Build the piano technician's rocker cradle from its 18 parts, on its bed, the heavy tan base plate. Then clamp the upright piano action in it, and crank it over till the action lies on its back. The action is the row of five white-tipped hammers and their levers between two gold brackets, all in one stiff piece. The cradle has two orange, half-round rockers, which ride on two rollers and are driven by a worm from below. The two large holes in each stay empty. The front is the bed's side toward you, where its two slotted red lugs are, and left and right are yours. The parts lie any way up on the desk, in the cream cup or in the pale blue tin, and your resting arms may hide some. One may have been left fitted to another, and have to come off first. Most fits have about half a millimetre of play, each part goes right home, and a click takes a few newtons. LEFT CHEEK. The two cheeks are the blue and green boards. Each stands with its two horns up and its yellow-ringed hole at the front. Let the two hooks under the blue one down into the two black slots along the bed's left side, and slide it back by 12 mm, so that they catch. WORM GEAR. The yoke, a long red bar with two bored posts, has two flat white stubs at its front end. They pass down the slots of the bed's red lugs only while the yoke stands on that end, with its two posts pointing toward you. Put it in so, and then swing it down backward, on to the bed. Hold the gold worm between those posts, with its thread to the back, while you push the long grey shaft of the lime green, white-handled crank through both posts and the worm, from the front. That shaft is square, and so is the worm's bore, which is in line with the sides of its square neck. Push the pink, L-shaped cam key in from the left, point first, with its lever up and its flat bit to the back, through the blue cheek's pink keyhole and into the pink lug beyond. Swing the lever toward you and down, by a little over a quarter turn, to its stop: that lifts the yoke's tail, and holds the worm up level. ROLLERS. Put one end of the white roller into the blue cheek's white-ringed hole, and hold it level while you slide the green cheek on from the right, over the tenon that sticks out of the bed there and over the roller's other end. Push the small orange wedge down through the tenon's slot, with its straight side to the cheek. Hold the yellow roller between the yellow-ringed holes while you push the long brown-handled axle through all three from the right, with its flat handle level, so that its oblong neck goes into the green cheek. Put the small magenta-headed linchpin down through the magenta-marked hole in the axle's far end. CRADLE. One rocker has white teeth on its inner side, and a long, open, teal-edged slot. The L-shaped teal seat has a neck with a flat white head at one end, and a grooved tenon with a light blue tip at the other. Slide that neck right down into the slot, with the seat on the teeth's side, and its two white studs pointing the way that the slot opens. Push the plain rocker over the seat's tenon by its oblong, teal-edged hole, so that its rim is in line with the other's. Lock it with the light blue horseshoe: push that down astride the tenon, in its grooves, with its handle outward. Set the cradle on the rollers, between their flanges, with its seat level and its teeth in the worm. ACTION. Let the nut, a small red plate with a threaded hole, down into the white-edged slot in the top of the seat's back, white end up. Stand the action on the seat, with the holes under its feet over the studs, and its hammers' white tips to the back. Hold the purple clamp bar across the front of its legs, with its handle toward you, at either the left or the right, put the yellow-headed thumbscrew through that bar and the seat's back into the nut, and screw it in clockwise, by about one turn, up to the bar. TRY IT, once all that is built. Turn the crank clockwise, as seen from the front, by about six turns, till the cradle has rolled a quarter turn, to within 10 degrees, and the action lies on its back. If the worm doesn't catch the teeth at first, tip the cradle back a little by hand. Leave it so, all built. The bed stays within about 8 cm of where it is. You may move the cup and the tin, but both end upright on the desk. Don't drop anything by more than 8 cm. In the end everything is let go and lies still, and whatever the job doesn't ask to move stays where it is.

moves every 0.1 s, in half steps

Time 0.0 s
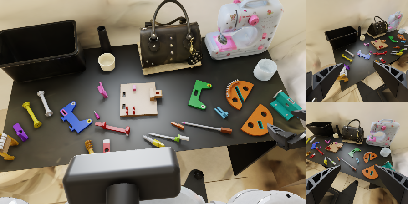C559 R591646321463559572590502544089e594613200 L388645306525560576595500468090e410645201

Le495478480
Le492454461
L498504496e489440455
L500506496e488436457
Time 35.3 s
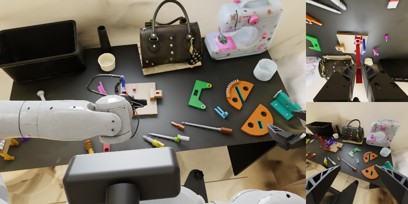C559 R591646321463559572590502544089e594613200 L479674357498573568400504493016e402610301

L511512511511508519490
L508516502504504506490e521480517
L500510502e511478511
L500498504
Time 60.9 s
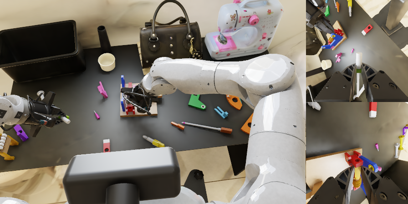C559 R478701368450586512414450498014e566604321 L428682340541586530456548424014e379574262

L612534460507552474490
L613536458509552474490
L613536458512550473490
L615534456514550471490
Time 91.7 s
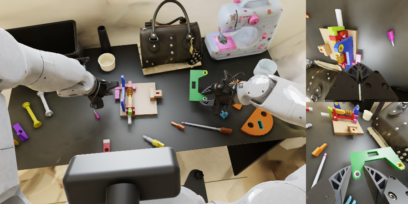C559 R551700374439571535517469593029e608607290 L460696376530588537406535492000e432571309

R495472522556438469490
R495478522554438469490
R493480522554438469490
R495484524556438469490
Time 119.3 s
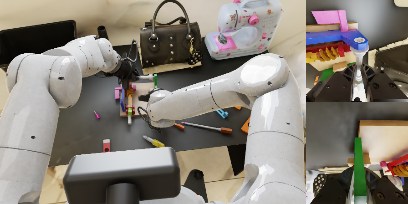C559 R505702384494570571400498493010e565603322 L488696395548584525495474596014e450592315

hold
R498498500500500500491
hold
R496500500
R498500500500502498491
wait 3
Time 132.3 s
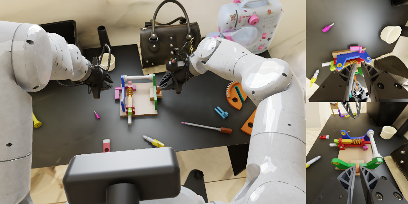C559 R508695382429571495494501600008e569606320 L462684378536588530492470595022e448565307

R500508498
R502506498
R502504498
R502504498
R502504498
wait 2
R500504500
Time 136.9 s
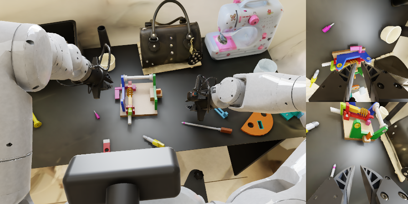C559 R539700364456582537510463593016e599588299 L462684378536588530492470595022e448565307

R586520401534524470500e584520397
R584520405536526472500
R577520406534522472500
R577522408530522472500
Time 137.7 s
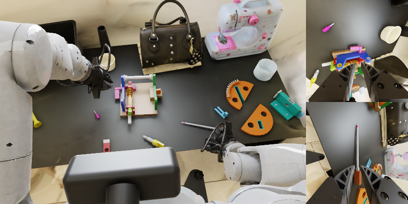C559 R564706338494570572512429570016e614599277 L462684378536588530492470595022e448565307

hold
hold
hold
R500504506
R499508510
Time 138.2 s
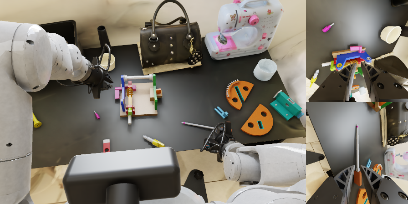C559 R564706339495570572512429570016e614600278 L462684378536588530492470595022e448565307

R499514518
R499520522
R499518522
R499514518
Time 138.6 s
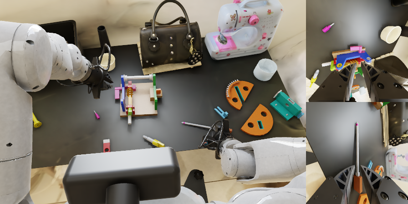C559 R563709343494570572512429570016e611601284 L462684378536588530492470595022e448565307

R499510512
R500508508
R502504504
R502502504
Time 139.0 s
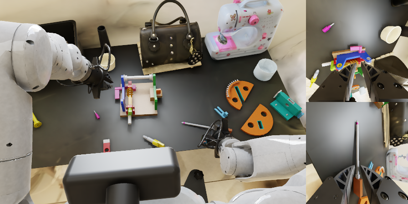C559 R563711344494570572512429570016e610601286 L462684378536588530492470595022e448565307

R502502502500500500484
R500500502500500500484
R500500500500500500494
R500500500500500500494
R500500500500500500494
R500496500
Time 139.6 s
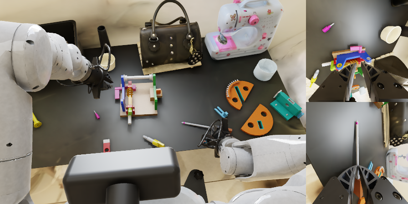C559 R563711344494569572512429570007e610601286 L462684378536588530492470595022e448565307

R500490500
R500476498
R500466498
R500468500
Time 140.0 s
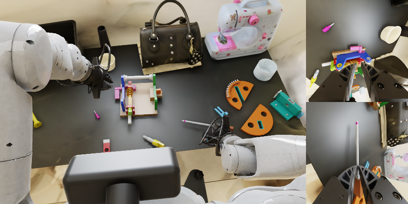C559 R563706345494569572512429570007e612599282 L462684378536588530492470595022e448565307

R500474498
R500488498
hold
hold
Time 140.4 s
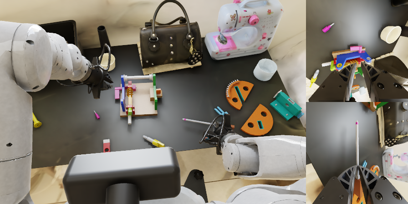C559 R563703345494569572512429569007e614598278 L462684378536588530492470595022e448565307

hold
R494494500493502510494
R488488501487504521494
R475478511474510541494
R465476514463516554494
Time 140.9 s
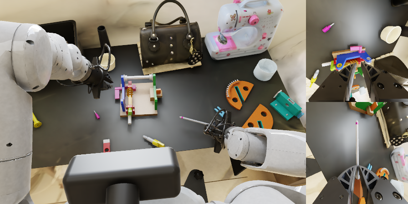C559 R558702344481578559529447580007e616597272 L462684378536588530492470595022e448565307

R462474526455522560494
R463482524447524559494e490480533
R464488530441524553494e471460581
R462498526435524548494
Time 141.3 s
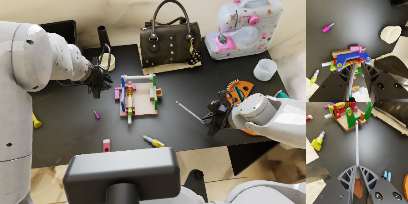C559 R549699346453583529557504582007e613594279 L462684378536588530492470595022e448565307

R462508526432522538494
R463516524428522534494
R463526522430520528494
R467534522433516520494
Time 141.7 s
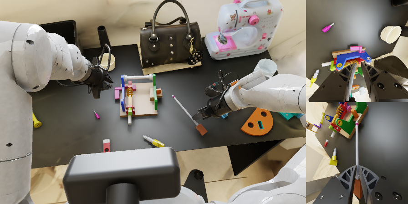C559 R540702349434574494560558554007e599595301 L462684378536588530492470595022e448565307

R475530517451510513494
R483524515470506506494
R494514506484502503494
R498506506
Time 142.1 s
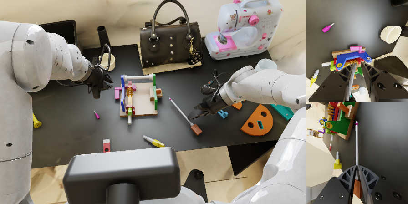C559 R538706351429569482559571539006e589604310 L462684378536588530492470595022e448565307

hold
hold
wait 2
R500506502502500498494
R500514502
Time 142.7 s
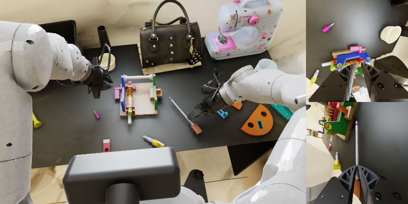C559 R538707351430569482559570539006e588604311 L462684378536588530492470595022e448565307

R500522502
R500528504500500496494
R500520504
R498512504
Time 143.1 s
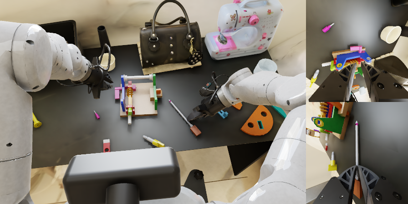C559 R538711352431570482560569540006e587607312 L462684378536588530492470595022e448565307

R500504504
hold
hold
hold
R500500500500500502515
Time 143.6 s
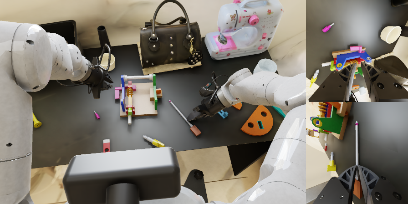C559 R538711352431570482560569540008e586607312 L462684378536588530492470595022e448565307

R500500500500500502515
R500502500500500500511
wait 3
R506496500
R510492503
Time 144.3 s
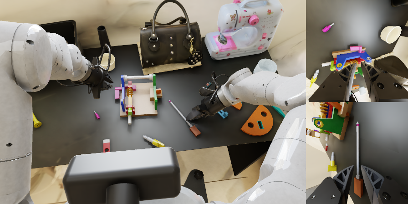C559 R538711352431570482560569540020e586607312 L462684378536588530492470595022e448565307

R522478505
R532468506
R530470508
R524478505
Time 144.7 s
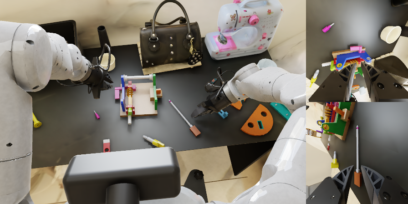C559 R542706353431570482560569540020e588605311 L462684378536588530492470595022e448565307

R514488503
R506496500
hold
hold
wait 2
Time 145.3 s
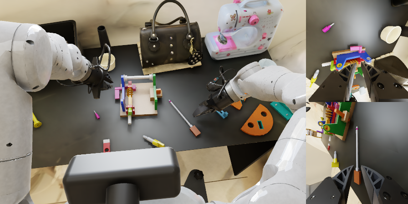C559 R544705354431570483560569540020e589604310 L462684378536588530492470595022e447565307

hold
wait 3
L482504495496488498500
L464508492490476497500
L427516482480450497500
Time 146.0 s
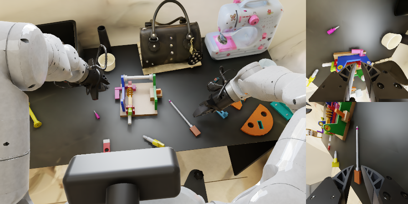C559 R544705354431570482560569540020e589604310 L457686377533589530478476595022e445565307

L399520476474430495500
L384524469472418494506
L378524469474412495506
L378526467478412495505
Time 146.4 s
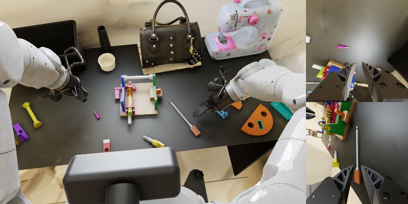C559 R544705354431570482560569540020e589604310 L433691371518594528427494568028e435565306

L374526469482412495500
L376528467486410495500
L374530467488408497500e460518500
L376530467492410498500e462522500
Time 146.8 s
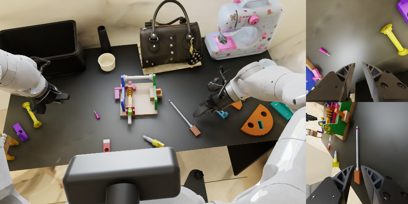C559 R544705354431570482560569540020e589604310 L408696365502597526400501507029e425567305

L374530467494410500500
L380530465498412500500
L386530469502418502500
L415524475502440502500
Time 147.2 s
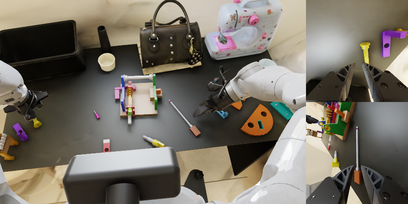C559 R544705354431570482560569540020e589604310 L384701359487597522414500448029e417572305

L443516483502462500500
L472508492502482500500
L488502497
hold
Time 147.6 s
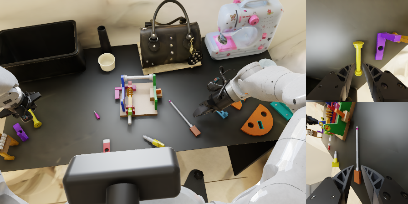C559 R544705354431570482560569540020e589604310 L379703357484597521421501438029e414574304

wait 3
L496508502
L496516504
L496530504
L498538508
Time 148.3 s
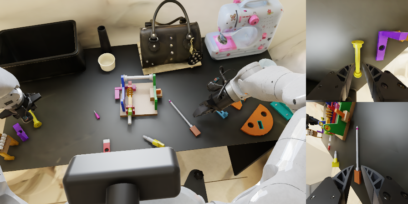C559 R544705354431570482560569540020e589604310 L378706358484596521421500438029e413577305

L498538506
L500532504
L500522504
L502514504
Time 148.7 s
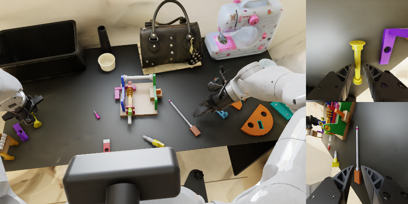C559 R544705354431570482560569540020e589604310 L377711359484596521421500438029e413582307

L502508502
L504506500
L504504502500500500470
L504502502500500500470
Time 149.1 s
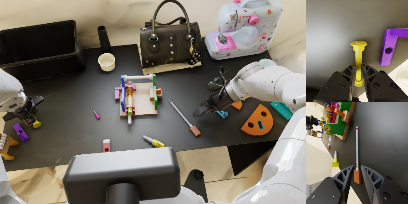C559 R544705354431570482560569540020e589604310 L377712359484597520422500438014e413583307

L502500502500500500484
L504500502500502500487
L504500502500502500487
L502500502500500500487
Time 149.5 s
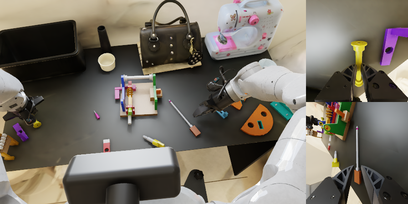C559 R544705354431570482560569540020e589604310 L377712359484596521421500438014e413583307

L500496500
L500490500
L500476498
L500464496
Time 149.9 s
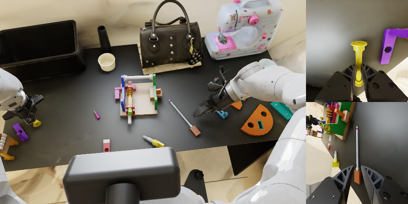C559 R544705354431570482560569540020e589604310 L378710359484597521421500438014e413581306

L498464496
L496470498
L496484498
L498492498
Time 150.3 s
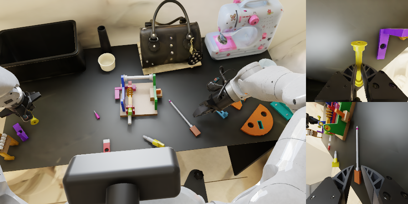C559 R544705354431570482560569540020e589604310 L378705359484596521421500438014e413577305

L498498496
L498498498
L496498498
L496498498
hold
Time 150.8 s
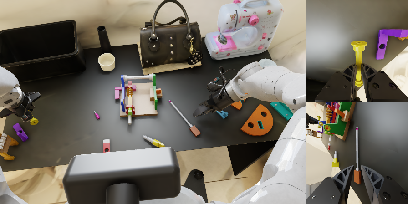C559 R544705354431570482560569540020e589603310 L377705359484596521421500438014e413577305

hold
hold
R502500492514504497511
R503500484526506493511
R504498464547512487514
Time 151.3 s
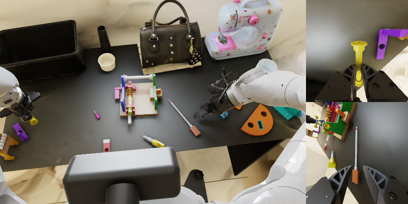C559 R545706352435576496565559548032e597600303 L377705359484596521421500438014e413577305

R500498470539510490509
R491490455549514491505
R501496454572518474505
R494494428578520470505
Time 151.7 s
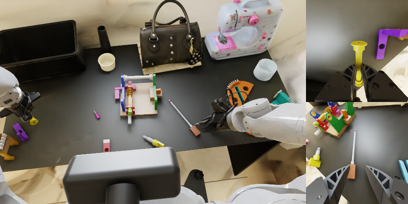C559 R548707345451578538578521559042e612597281 L377705359484596521421500438014e413577305

R487492441557516479500
R486492457535512488500e515530443
R495498482516506493500
R495500490
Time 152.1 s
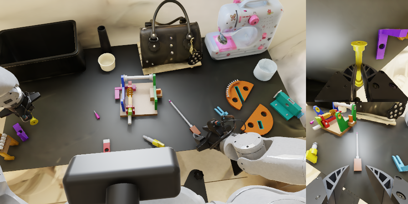C559 R546706338460571558583500556044e617602268 L377705359484596521421500438014e413577305

hold
hold
R502500504
hold
hold
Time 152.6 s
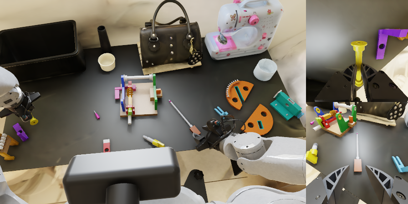C559 R546706338460571558583500556044e616602269 L377705359484596521421500438014e413577305

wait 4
R498504504
R493510510
R487520515
R485528519
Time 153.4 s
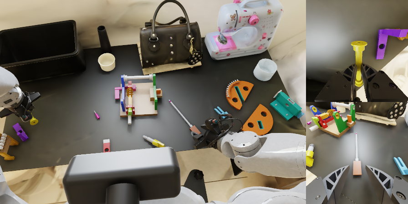C559 R545708341461571559583500556044e614601277 L377705359484596521421500438014e413577305

R485526517
R487522513
R491514510
R494510506
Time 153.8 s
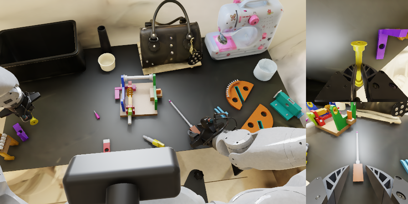C559 R542712344461571558583500556044e610601286 L377705359484596521421500438014e413577305

R498506504
R498504502
R500500502500500500460
R500500500500500500460
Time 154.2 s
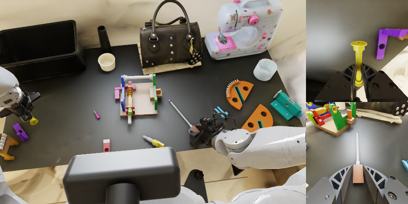C559 R542713344461571558583500556026e610602287 L377705359484596521421500438014e413577305

R500500500500500500471
R500500500500500500477
R500500500500500500477
R500500500500500500477
R500494500
R500490500
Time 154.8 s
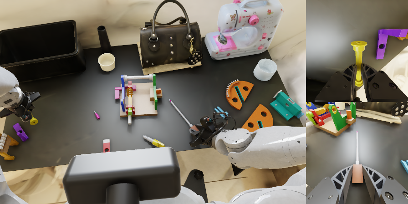C559 R542712344461571558583500556024e610601286 L377705359484596521421500438014e413577305

R498476498
R498466498
R496466500
R496472498
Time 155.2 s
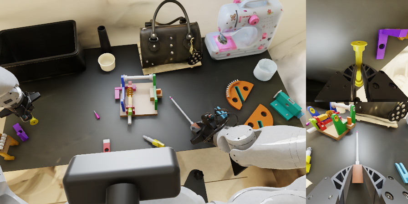C559 R543706345461571558583499556024e612600281 L377705359484596521421500438014e413577305

R496486496
R498494498
hold
hold
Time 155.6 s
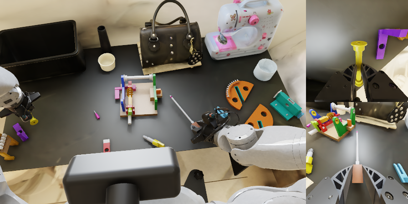C559 R543705344461571558583500556024e613600279 L377705359484596521421500438014e413577305

R496500496
R496500496
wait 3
L518492501498510500490
L536484502494520500490
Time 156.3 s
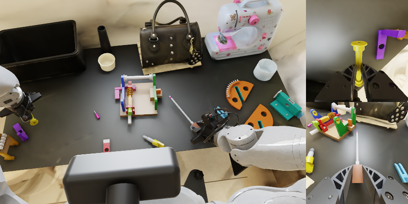C559 R542705344461571558583500556024e613600279 L379704359484597520419499442014e415575305

L574470508492538500490
L601460512490554499490
L621456513490562497490
L627456515490566497490
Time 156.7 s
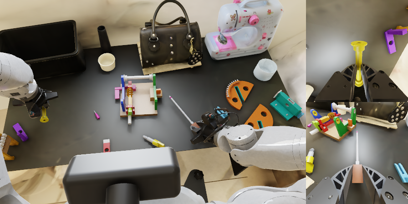C559 R542705344461571558583500556024e613600279 L399697360492598516403496478014e424568305

L632460511490568497490
L633464514492570496490
L634468512494570494490
L632470511496570494490
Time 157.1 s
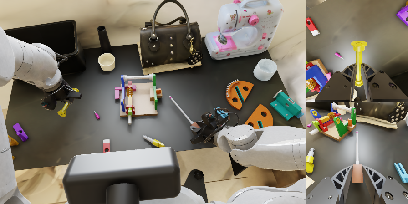C559 R542705344461571558583500556024e613600279 L426690362503599512404499529014e435562305

L634474512498570494490
L636476512500570494490
L635478514502572492490
L635480514503572490490
